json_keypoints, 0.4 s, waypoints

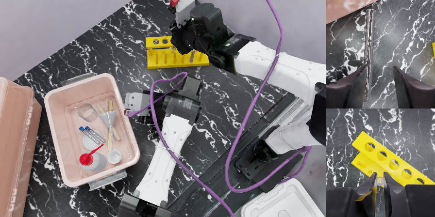R 451 -305 159, 86 -1 -52, -1 -100 0, 10. L 350 -116 73, 70 29 -65, 60 -73 33, 42. Camera 152 6 776, 23 -20 -95, -66 -76 1
{"right": {"points": [348.1, -303.9, 221.1, 450.9, -289.3, 159.1, 450.7, -319.8, 159.1]}, "left": {"points": [265.4, -150.2, 151.0, 368.7, -138.5, 83.4, 331.2, -93.3, 62.7]}}

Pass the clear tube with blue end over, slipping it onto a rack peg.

{"right": {"points": [348.2, -303.7, 221.3, 450.9, -294.6, 159.1, 450.8, -314.6, 159.1]}, "left": {"points": [256.3, -152.7, 145.8, 362.6, -139.0, 83.3, 325.8, -92.5, 62.5]}}
